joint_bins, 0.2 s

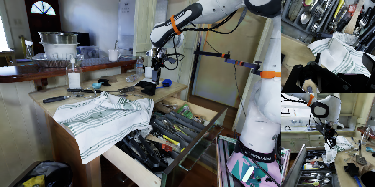R joints -3 3 -23 -122 7 120 -37, 484 -210 135, -4 11 -99, -11 99 11, 88. Camera 242 649 442, 34 -87 -37, -92 -38 6

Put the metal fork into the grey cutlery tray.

127 144 128 145 132 128 126 254
